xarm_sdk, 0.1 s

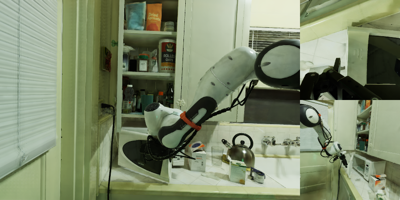R 593 131 161, 32 -37 -87, 74 68 -2, 88. Camera -80 524 511, 91 -41 -4, -41 -91 4
arm.set_servo_cartesian([593.3, 131.4, 161.0, -179.0, 29.7, 133.0])
arm.set_gripper_position(850)

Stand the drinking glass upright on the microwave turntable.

arm.set_servo_cartesian([573.9, 119.5, 210.6, -179.7, 29.8, 150.6])
arm.set_gripper_position(849)
